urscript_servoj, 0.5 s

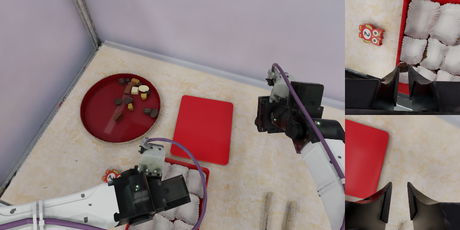R joints 14 122 108 -35 -5 -8, 527 -162 137, 59 26 -76, 40 -92 0, 32. L joints -53 93 70 -64 -27 -63, 210 110 107, 38 23 -90, 22 -96 -16, 17. Camera 152 1 750, 43 15 -89, 33 -94 0
servoj([0.2482, 2.1209, 1.8836, -0.6153, -0.0951, -0.1399]) # right
rq_move(164) # right
servoj([-0.9318, 1.6256, 1.2260, -1.1138, -0.4718, -1.0985]) # left
rq_move(207) # left

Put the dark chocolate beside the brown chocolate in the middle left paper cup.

servoj([-0.9281, 1.6888, 1.0768, -0.8540, -0.4649, -1.0624]) # left
rq_move(255) # left
